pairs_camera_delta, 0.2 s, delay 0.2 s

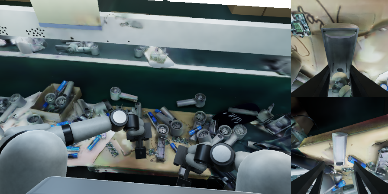R 160 254 717, 6 48 88, -93 -29 22, 52. L -30 179 835, -4 46 89, -99 7 -8, 32. Camera 758, 3 -68 -73

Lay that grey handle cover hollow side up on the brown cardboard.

R: position x=+1 y=+8 z=+14 rotation rx=-0.2 ry=-0.2 rz=+0.3 grip=+2 | L: position x=+0 y=+0 z=+0 rotation rx=-0.2 ry=-0.3 rz=+0.2 grip=+15
